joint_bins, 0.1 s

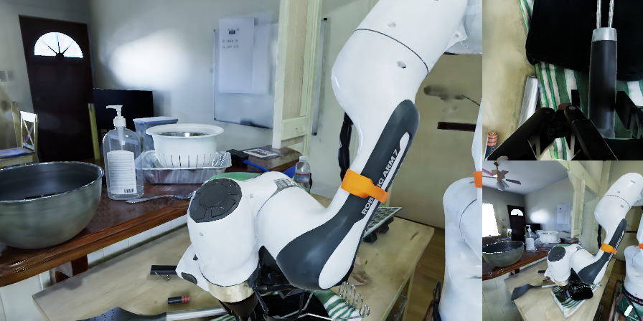R joints 27 1 20 -146 -30 133 8, 319 244 53, 14 -37 -92, -86 41 -30, 42. Camera 7 617 518, 64 -72 -27, -74 -67 2

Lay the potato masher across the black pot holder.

128 128 128 128 128 128 128 120
